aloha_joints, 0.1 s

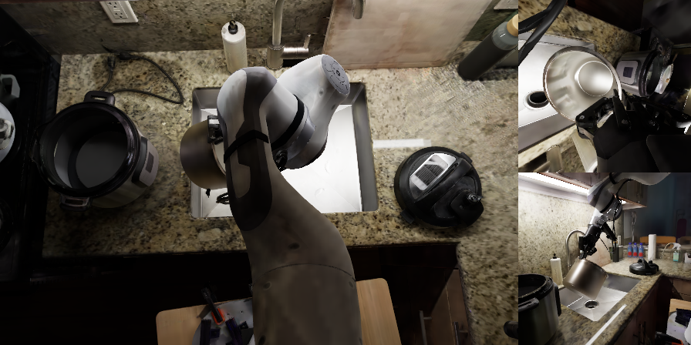R joints 3 -6 -13 -126 42 111 -22, 513 62 224, 6 63 -77, 7 77 64, 12. Camera 242 4 989, 23 -4 -97, -15 -99 0
[0.054, -0.102, -0.226, -2.197, 0.733, 1.935, -0.387, 0.13]

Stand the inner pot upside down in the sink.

[0.042, -0.080, -0.244, -2.221, 0.798, 1.954, -0.445, 0.00]
